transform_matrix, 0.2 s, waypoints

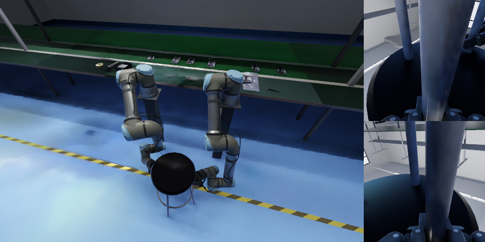R -527 -74 400, -64 67 38, -68 -72 13, 21. L -486 124 401, -53 -70 47, 77 -64 -8, 21. Camera -1021 -153 1481, 70 14 -70, 18 -98 -2
right matrix: -0.361 -0.680 -0.637 -0.527 0.177 -0.721 0.669 -0.074 -0.915 0.129 0.381 0.400; gripper: 0.021
left matrix: -0.355 0.769 -0.532 -0.486 -0.324 -0.635 -0.701 0.124 -0.877 -0.076 0.475 0.401; gripper: 0.021

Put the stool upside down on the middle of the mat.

right matrix: -0.366 -0.680 -0.635 -0.528 0.177 -0.721 0.670 -0.074 -0.913 0.133 0.385 0.410; gripper: 0.005
left matrix: -0.362 0.768 -0.528 -0.488 -0.328 -0.635 -0.699 0.123 -0.873 -0.080 0.482 0.412; gripper: 0.005
